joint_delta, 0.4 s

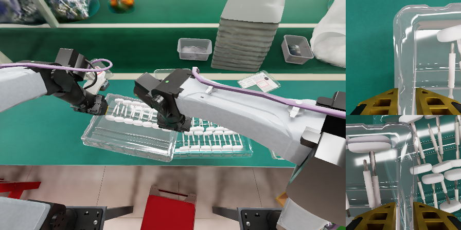R joints 51 118 97 -65 13 63, 286 -13 91, 23 -8 -97, -22 -98 3, 12. L joints -7 96 68 -47 3 5, 346 262 87, 23 -7 -97, -21 -98 2, 12. Camera 59 -6 560, 49 1 -87, 1 -100 0

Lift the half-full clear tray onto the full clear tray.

R421401349605493369488 L389499498521443346488
